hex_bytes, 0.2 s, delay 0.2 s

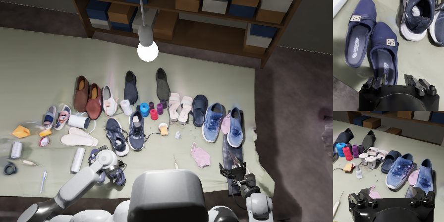R 287 1182 311, -22 58 78, 96 -2 29, 88. L -296 1314 293, -2 100 9, 86 -3 51, 40. Camera 1446, -2 89 45, 100 2 0

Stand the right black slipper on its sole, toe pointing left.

8008008008008008000007F480F80780F7D47E1926
